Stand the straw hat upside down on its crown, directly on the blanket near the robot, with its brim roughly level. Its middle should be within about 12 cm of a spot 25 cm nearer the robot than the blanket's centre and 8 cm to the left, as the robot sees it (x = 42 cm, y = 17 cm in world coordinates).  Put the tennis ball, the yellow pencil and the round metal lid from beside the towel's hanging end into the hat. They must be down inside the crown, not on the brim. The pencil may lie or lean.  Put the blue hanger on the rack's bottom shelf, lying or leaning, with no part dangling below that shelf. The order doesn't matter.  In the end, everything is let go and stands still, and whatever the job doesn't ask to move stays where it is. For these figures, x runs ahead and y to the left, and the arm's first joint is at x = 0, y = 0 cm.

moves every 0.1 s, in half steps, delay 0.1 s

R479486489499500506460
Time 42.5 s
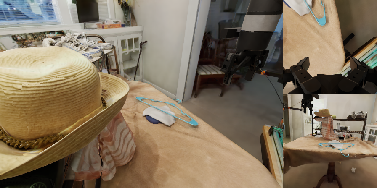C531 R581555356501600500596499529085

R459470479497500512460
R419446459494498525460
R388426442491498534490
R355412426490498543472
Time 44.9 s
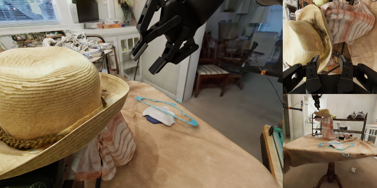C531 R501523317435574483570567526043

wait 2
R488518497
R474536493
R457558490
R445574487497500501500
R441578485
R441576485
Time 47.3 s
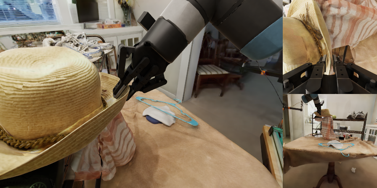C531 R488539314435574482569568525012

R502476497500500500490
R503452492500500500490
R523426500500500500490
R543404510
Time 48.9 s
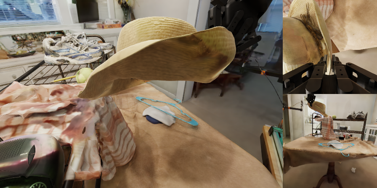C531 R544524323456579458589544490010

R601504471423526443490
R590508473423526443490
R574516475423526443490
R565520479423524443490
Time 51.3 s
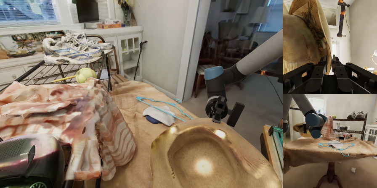C531 R554574327451471418521404521010

R497572505493504493491
R498546503
R499524502
R499512502
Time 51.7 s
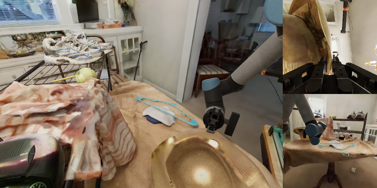C531 R553584327449469420517405525010

R499506502
hold
hold
hold
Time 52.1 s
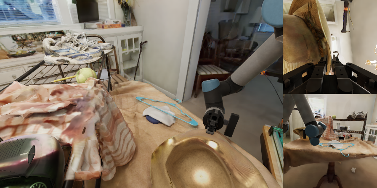C531 R553585328448469420517405526010

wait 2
R509508512508500495540
R517516525515500491540
R526526537524500484540
R531532545530500481540
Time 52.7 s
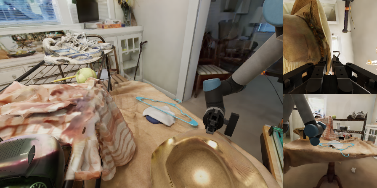C531 R554587329448472420516404523015

R531540545535500477540
R529544544536500476540
R524550536539500475536
R520554529539498475536
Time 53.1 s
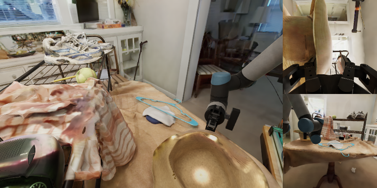C531 R557591334446488417507401510055

R516564524539498475525
R514572518539498475511
R511578516535500477500
R510580514534500479500
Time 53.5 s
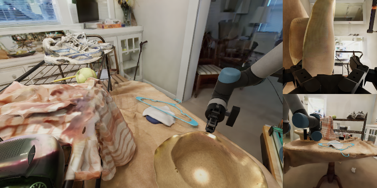C531 R559599337446507416496400494085

R509576512530500481500
R508572510527500484500
R510560514520500487500
R513550517516500489500
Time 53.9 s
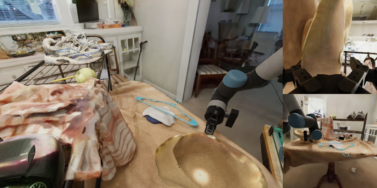C531 R560609339447522418488402481085

R524532534511500493500
R535518550508500495500
R549502573506496499500
R560488594506494501500
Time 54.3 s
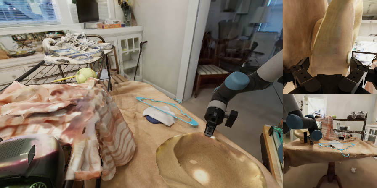C531 R563613343448528420485404476085

R552456594517478511500
R541428589528464520500
R524404576540450527500
R508388566548440532500
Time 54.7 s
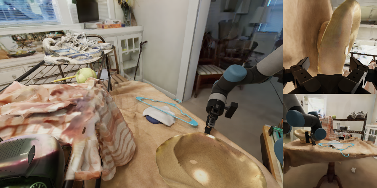C531 R568610353452531418490405470085

R486388560552436537500
R467392557556432539500
R441408557557430540500
R418424560557430540500
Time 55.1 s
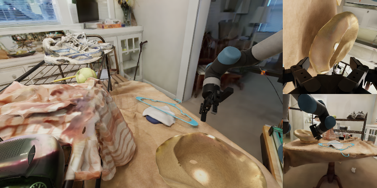C531 R567597361468543416513414451085

R390444564557428540500
R368460569557428540500
R350474571557428540500
R339484574557430540500
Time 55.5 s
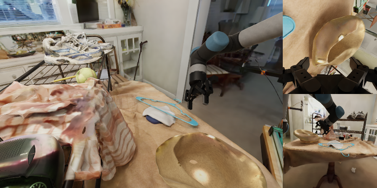C531 R556590369484559421542432441085

R331488574557430540500
R329492575557430540500
R319502571556430539500
R314510568556430539500
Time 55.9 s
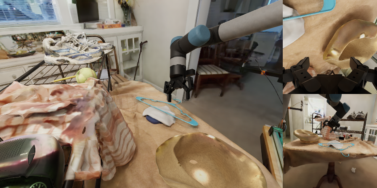C531 R536589378493574433569455443085

R304532557555432537500
R299550547553436535500
R297572532547442531500
R299590517541448528500
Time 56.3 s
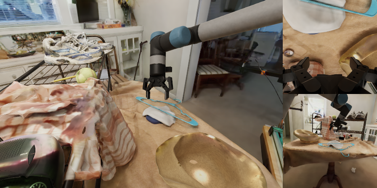C531 R514593386497587451588479458085

R314598504535456524500
R330600498530462521500
R362584494523472516500
R390570495519478512500
